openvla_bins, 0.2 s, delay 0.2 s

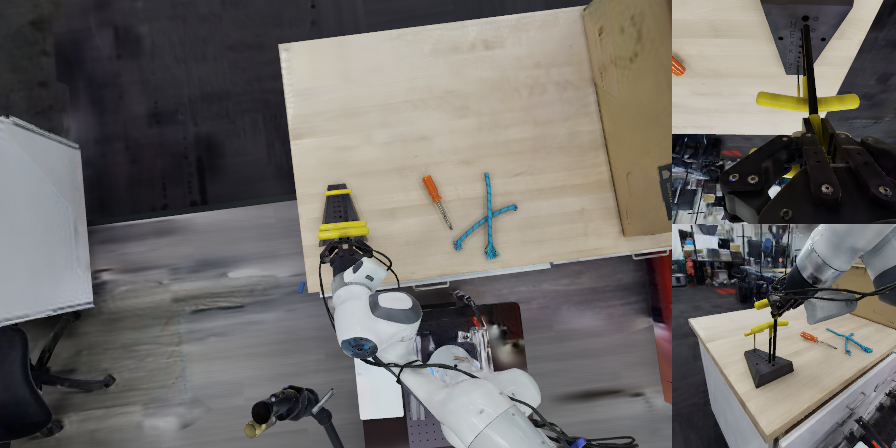R 20 30 1040, -7 -61 79, -99 11 -1, 14. Camera 1271, 0 -7 -100

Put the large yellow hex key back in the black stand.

128 129 132 128 128 128 0
